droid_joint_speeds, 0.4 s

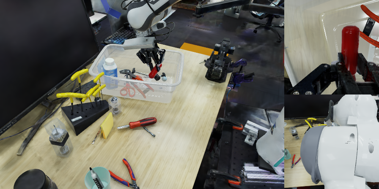R joints -16 26 -4 -105 -2 115 76, 524 -202 122, -31 3 -95, 95 -10 -31, 28. Camera 294 579 690, 26 -70 -67, -94 -35 0

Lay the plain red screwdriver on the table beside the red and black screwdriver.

[0.23, -0.71, 0.07, -0.80, 0.05, 0.35, 0.14, 1.00]
